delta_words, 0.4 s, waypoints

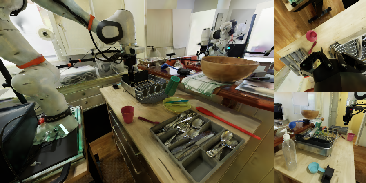R -39 219 559, 3 100 1, -3 -1 100, 39. Camera 426, -2 44 90, 100 5 0

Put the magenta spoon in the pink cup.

R right 53 down 148 near 78 cw 29 tipleft 2
